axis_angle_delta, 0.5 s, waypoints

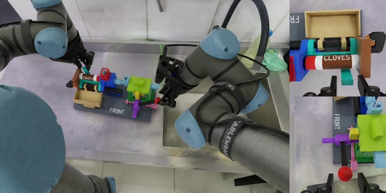R 390 -1 436, 4 41 -91, 99 -10 0, 41. L 527 331 414, 0 0 -100, 11 99 0, 35. Camera 73 10 1020, 47 8 -88, 9 -100 -4

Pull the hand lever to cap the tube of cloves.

right position: 0.0 0.0 0.0; gripper: 4.1
left position: 0.0 0.0 -0.5; rotation: -0.23 0.55 -0.80 0.1; gripper: 3.5
